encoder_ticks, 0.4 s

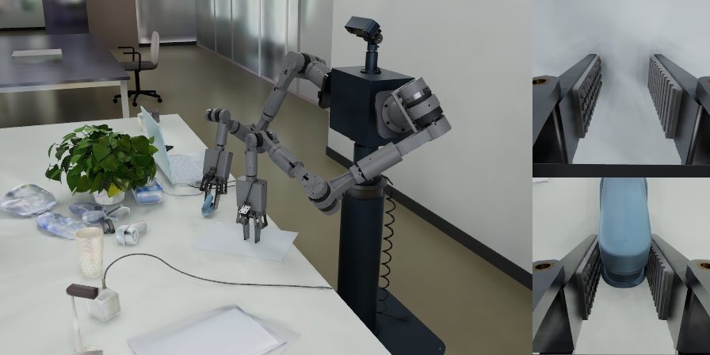R joints -70 88 92 -112 32 105 -15, 465 -202 34, 26 26 -93, 71 -71 0, 27. L joints 25 104 -44 -72 -49 104 -116, 401 67 17, 0 0 -100, 63 -78 0, 31. Camera 940 1676 840, -32 -88 -34, -94 34 0
1252,3046,3095,773,2413,3244,1875,27,2337,3229,1548,1226,1494,3232,729,31

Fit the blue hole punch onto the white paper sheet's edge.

1271,3041,3108,751,2424,3278,1889,17,2329,3217,1568,1223,1475,3222,722,34
